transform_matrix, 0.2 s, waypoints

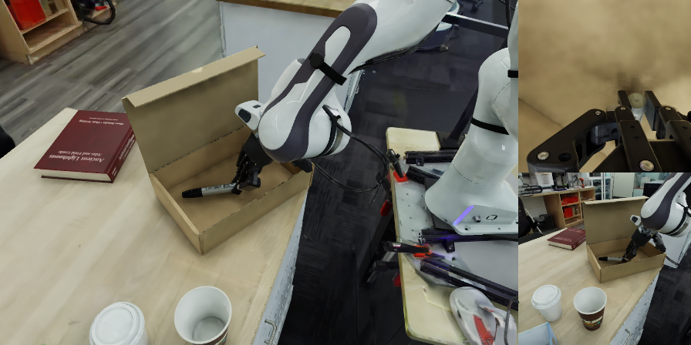R 550 102 28, 43 13 -89, -29 96 0, 20. Camera 404 617 640, 12 -68 -73, -98 -17 0
matrix: -0.853 -0.295 0.430 0.550 -0.263 0.956 0.134 0.102 -0.450 0.001 -0.893 0.028; gripper: 0.020

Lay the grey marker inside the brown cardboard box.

matrix: -0.854 -0.295 0.429 0.547 -0.263 0.956 0.133 0.102 -0.449 0.001 -0.894 0.030; gripper: 0.000
